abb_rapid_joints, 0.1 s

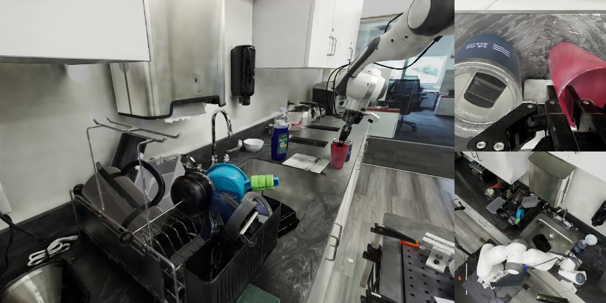R joints -52 36 -7 -97 21 131 -75, 389 -554 103, 19 11 -98, -2 99 11, 16. Camera 256 568 437, 54 -77 -34, -82 -57 -1
MoveAbsJ [-52.5,36.0,-6.9,-96.7,21.4,130.7,-74.5], vmax, fine, tool0;
g_MoveTo 15.5;

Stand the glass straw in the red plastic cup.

MoveAbsJ [-52.5,35.8,-6.7,-97.0,21.8,130.6,-74.6], vmax, fine, tool0;
g_MoveTo 25.8;
